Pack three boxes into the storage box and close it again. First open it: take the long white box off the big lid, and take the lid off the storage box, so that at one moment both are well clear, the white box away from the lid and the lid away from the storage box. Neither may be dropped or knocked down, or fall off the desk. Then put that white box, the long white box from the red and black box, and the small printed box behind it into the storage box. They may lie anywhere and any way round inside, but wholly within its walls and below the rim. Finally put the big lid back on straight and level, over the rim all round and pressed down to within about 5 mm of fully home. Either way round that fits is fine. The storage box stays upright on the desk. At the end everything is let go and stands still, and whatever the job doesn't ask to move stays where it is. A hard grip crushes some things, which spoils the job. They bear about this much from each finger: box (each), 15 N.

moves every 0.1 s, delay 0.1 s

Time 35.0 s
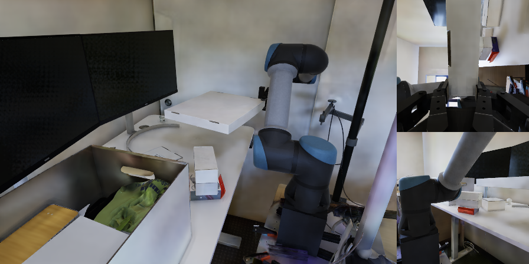C524 R584598545442501419500600501035

R502577499498504500490
R501576499498504500490
R500567498499504500490
R501559498499503500490
R501543498
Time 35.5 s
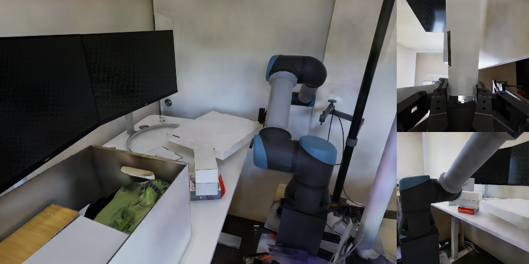C524 R585628545438501422500600501035

R501533498
R500523498
R500521498
R500518498
R500516499
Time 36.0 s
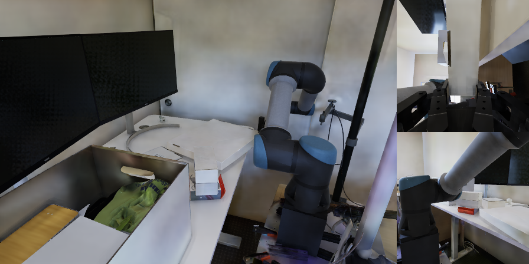C524 R585638545437500422500600500035

R500511499499501500534
R500507499499501500534
R500504499499500500534
R500504499499500500525
R500504499499500500514
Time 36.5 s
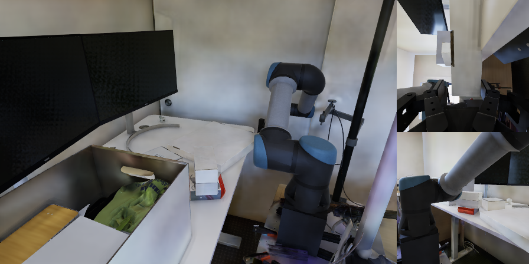C524 R585640545437500422500600500066

R500503498
hold
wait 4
R505500504
R509500508
R515496514
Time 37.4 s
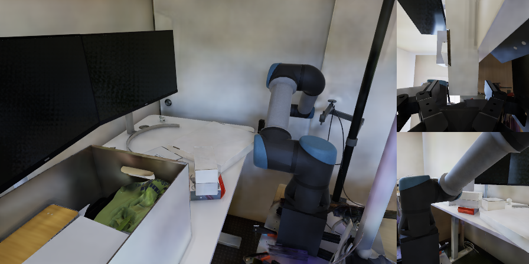C524 R586641546437500423500600500068

R517492516
R511475511
R503462504
R496443498
R495433498
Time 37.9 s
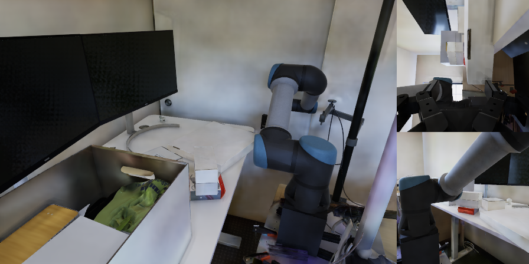C524 R590630549437499423500600499068

R487429491502501497517
R479432486504502494517
R465447473507505488516
R456459467508506484505
R447475458510508480500
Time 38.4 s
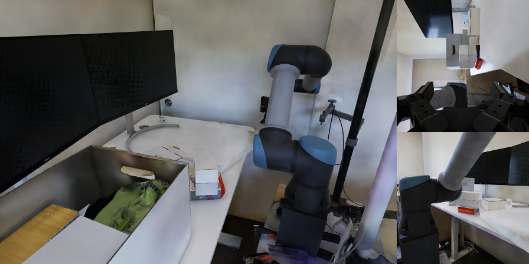C524 R580605541434512426512599505085

R444482457511509478500
R443488455512509477500
R443488455512509477500
R443488455512509477500
R443488455513509477500
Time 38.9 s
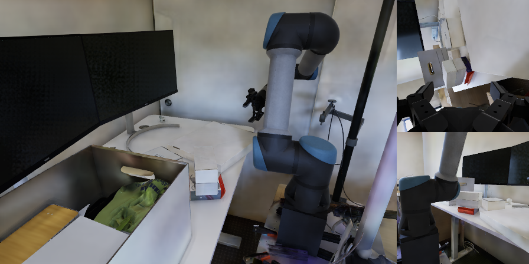C524 R555599521435546440547587516085

R444488455513509477500
R444488455512509478500
R446488452512510478500
R448489450512509478500
R452490445512509477500
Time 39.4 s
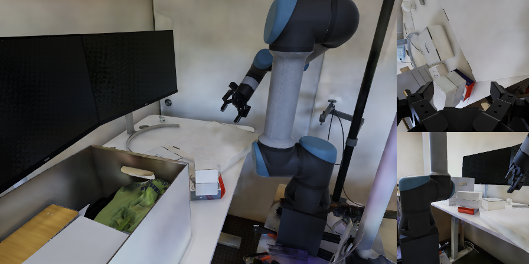C524 R531595501450577460576561521085

R456491443512509477500
R462493439512510477500
R466493436512509477500
R473495433512509477500
R477495432512509478500
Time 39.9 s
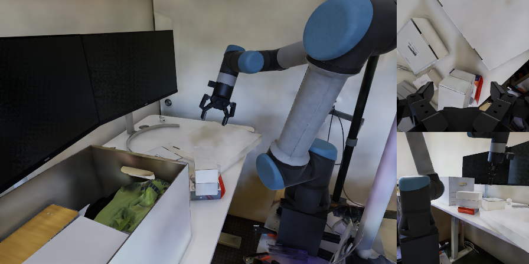C524 R514592474478596481595526516085

R484497431511509479500
R487497431511508480500
R493497440509506483500
R495497450508505486500
R497497467505504491500
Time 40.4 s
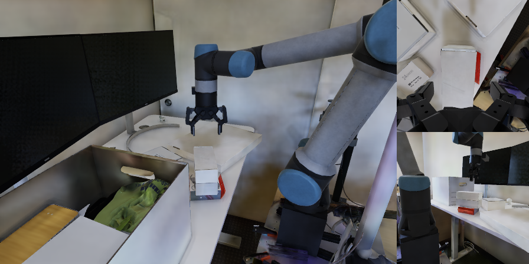C524 R509592446506600497600494506085

R497498477504503494500
R499498490501501497500
R500498495
R500498500
R499498500
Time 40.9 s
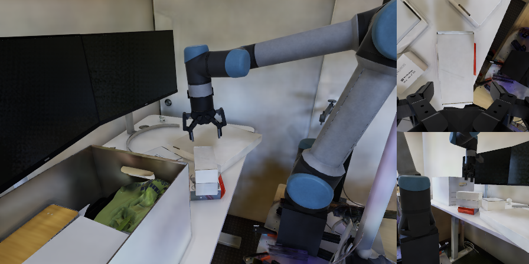C524 R508592441512599499599488503085

R499498500
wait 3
R500506499
R499512499
R499528500
R498538500
R499544500
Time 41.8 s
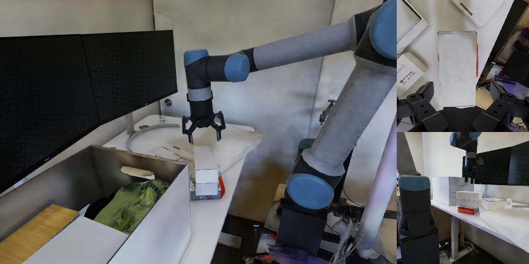C524 R507599441511599500599489504085

R499540500
R501536500
R502534499
R502528499
R502524500
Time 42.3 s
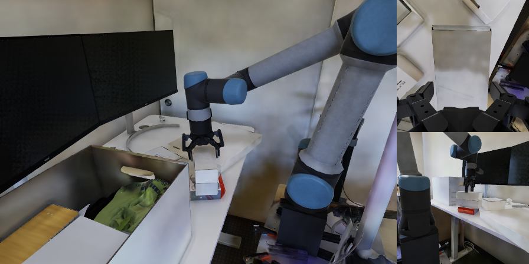C524 R507614441511599500599489504085

R501513500
R501507499
R501502499
R501502500
R501502500
R501502500
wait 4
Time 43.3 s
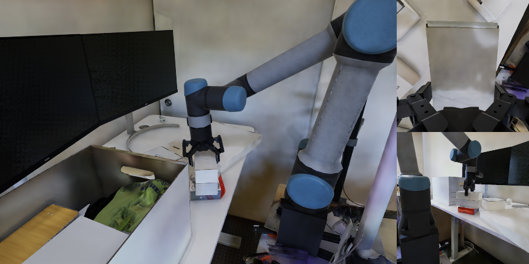C524 R507617441512599500599488504085

R500500500501500500491
R500500500501500500491
R500499500501500500491
hold
R501495500
R500490500
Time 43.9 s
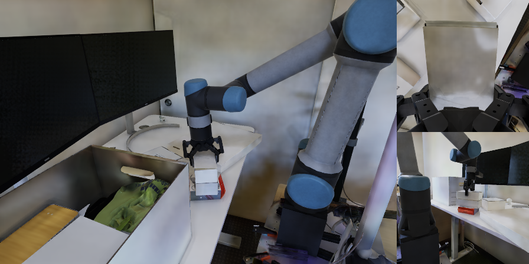C524 R507617441512599500599488504076

R500477500
R499467500
R499450500
R499441500
R499431501
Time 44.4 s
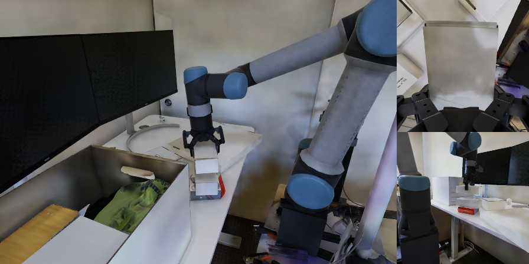C524 R508602441512599500599488504076

R499429500
R498426498
R497427496500501501500
R491432487500502501500
R485438479500503501500
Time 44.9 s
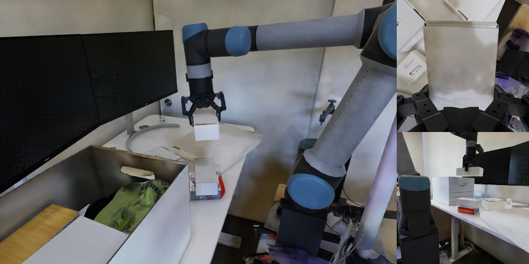C524 R507571439512599499599488502076

R476452464501505501500
R470463456501507501500
R464480447500508501500
R462489444500508501500
R460496441500509501500
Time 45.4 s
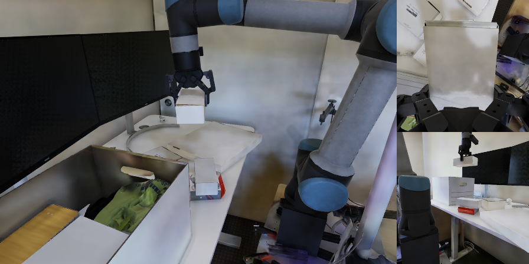C524 R494557420511599499599489492076

R460497440500509501500
R459498440500509501500
R460499440500509501500
R459499440500509501500
R459498440500509501500
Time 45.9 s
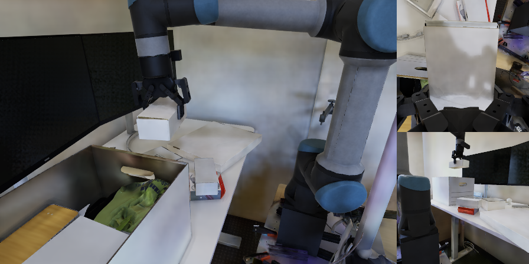C524 R476557394510599498597490478076

R461498443500508501500
R463498445500508501500
R470499455500507501500
R474499462500506501500
R484499475500504500500
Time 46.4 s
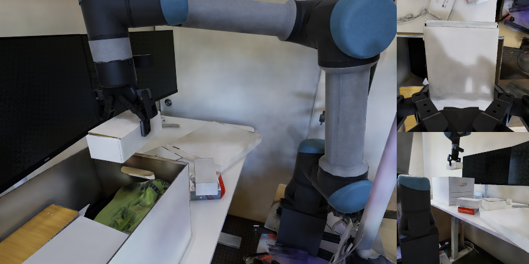C524 R460556372508600497594491466076

R489499482
R496499491
R498499495
R500499498
hold
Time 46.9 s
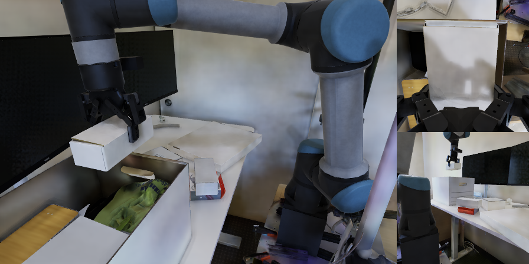C524 R458556367508600496593491465076

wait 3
R500505499
R500511498
R501526496
R501536495
R502545496
R501545498
R501547500
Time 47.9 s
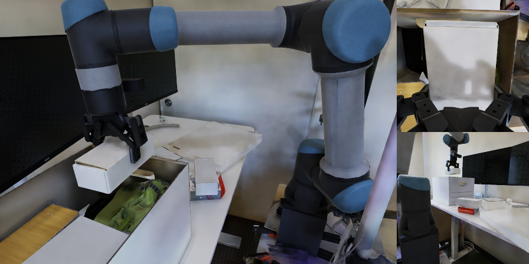C524 R458572366509600496593491465076

R500546500
R501544500
R501542500
R501532500
R500524500
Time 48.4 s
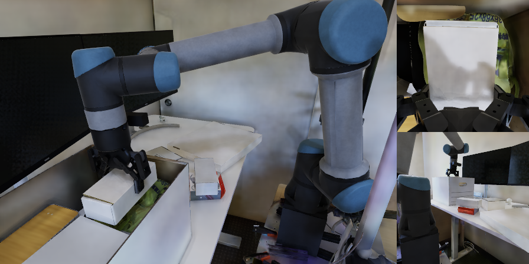C524 R458590366508600496593491465076

R500516500
R501515501
R501509501500501500509
R501505501500501500509
R500502500500500500509
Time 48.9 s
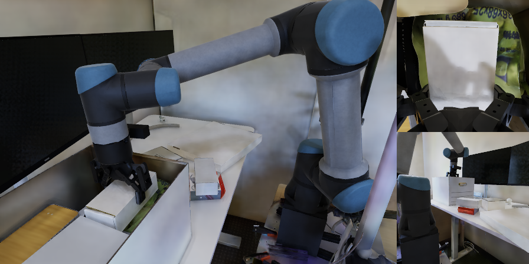C524 R458595366508600496593491464084

R501502501
R501502501
hold
hold
hold
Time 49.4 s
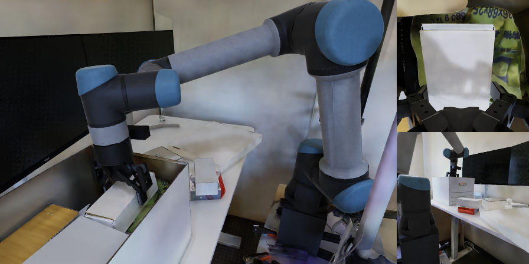C524 R458595366509600496593491465085

R500493500
R500487500
R500470500
R500457500
R502443504500499501500
R505439508500498502500
R514451522501495504500
